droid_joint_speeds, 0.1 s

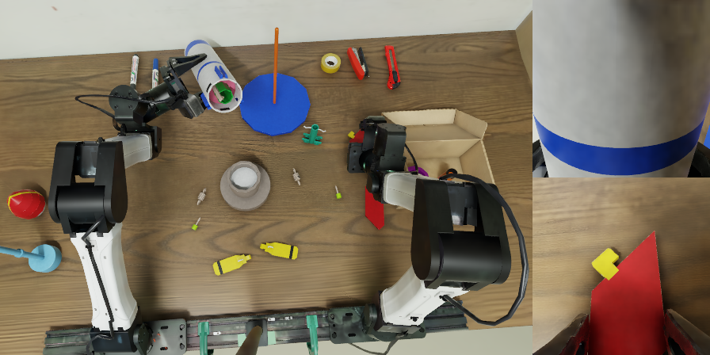R joints -6 105 41 17 -5 -4, 413 -286 20, 67 2 -74, -1 -100 -4, 44. L joints -4 137 80 76 61 43, 538 71 195, 40 -90 14, -41 -32 -85, 69. Camera 54 -25 835, 34 -2 -94, -7 -100 0

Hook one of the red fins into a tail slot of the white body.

[-0.16, -0.11, 0.49, -0.56, -0.99, -0.33, 1.00, 0.00, 0.00, 0.00, 0.00, 0.00, 0.00, 0.71]
